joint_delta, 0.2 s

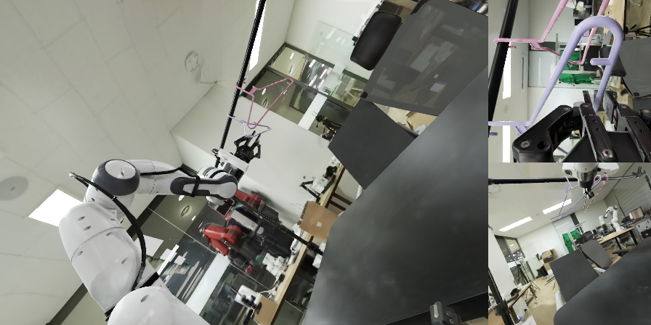R joints -9 15 33 -106 -113 115 31, 758 87 566, 81 -59 0, 1 0 -100, 23. Camera -54 -561 353, 68 71 19, 47 -23 -85

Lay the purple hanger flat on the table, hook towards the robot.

R504496493498501508495478
